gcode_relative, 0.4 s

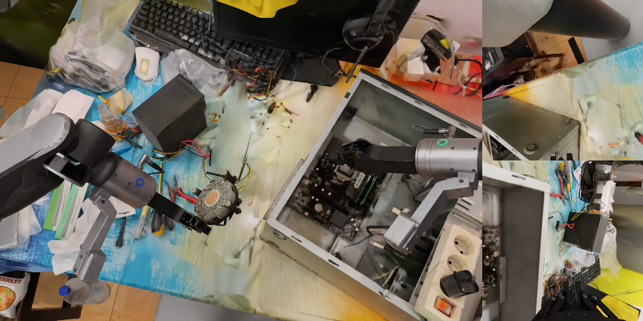R 424 -165 294, 14 75 -65, 14 63 76, 7. L 269 51 215, -13 -63 -77, 28 72 -64, 13. Camera 163 -45 883, 35 7 -93, 20 -98 0

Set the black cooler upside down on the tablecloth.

T1 G91 G1 X7.6 Y-16.2 Z-5.8 A-6.3 B1.0 C-2.0 S5.8
T2 G91 G1 X-4.9 Y6.0 Z-14.0 A7.5 B-2.4 C-3.1 S0.0
